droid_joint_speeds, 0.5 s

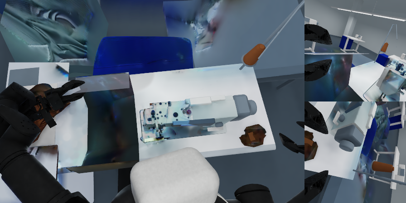R joints 18 -23 -66 -109 5 27 95, 278 -559 246, 72 38 -58, 48 -88 3, 92. L joints 86 132 17 -38 -11 -74 67, 496 343 243, 51 -83 -22, -43 -2 -90, 38. Camera 148 33 1091, 30 -1 -95, -3 -100 0

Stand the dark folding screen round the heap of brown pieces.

[0.00, 0.00, 0.00, 0.00, 0.00, 0.00, 0.00, 0.00, 0.07, 0.06, 0.03, 0.11, 0.00, -0.04, 0.04, 0.60]
